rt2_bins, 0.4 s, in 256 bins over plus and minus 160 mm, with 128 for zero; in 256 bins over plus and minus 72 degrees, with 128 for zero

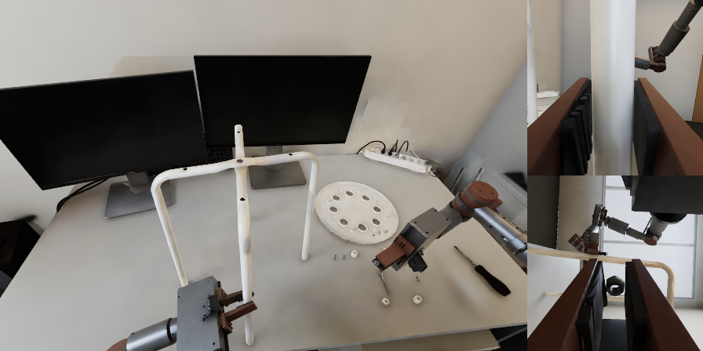R 424 -257 282, -50 86 2, -4 -4 100, 10. L 366 23 225, 26 -93 27, -97 -25 7, 19. Base. Head 0 42. Camera 152 -2 761, 75 -1 -67, 0 -100 1

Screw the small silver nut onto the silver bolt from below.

0 118 133 132 137 127 129 229 128 128 128 128 128 128 255 128 128 128 128 128
